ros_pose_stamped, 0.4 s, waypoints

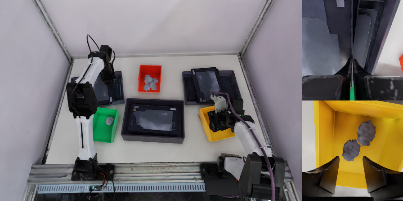R 221 -304 47, 48 21 -85, 36 -93 -3, 51. L 478 258 71, 25 6 -97, 21 -98 0, 2. Camera -174 -1 953, 52 3 -85, -1 -100 -3
right_pose: {position: {x: 0.2209, y: -0.3043, z: 0.0470}, orientation: {x: -0.947, y: -0.173, z: -0.265, w: 0.062}}
right_gripper: {position: 0.0510}
left_pose: {position: {x: 0.4781, y: 0.2577, z: 0.0708}, orientation: {x: -0.986, y: -0.105, z: -0.127, w: 0.016}}
left_gripper: {position: 0.0024}

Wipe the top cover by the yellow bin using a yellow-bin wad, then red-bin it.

right_pose: {position: {x: 0.2350, y: -0.3021, z: 0.0248}, orientation: {x: -0.943, y: -0.171, z: -0.281, w: 0.052}}
right_gripper: {position: 0.0522}
left_pose: {position: {x: 0.4767, y: 0.2589, z: 0.0805}, orientation: {x: -0.986, y: -0.106, z: -0.127, w: 0.016}}
left_gripper: {position: 0.0000}
